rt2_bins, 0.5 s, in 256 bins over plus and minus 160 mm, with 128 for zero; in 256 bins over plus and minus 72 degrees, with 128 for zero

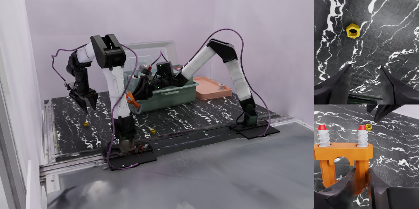R 261 194 137, 6 98 -17, 96 -1 28, 17. L 309 401 86, 14 -1 -99, 44 -89 7, 42. Camera -919 553 583, 86 -35 -37, -38 -93 0

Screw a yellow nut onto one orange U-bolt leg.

0 129 128 129 128 128 128 255 127 126 125 127 127 127 135
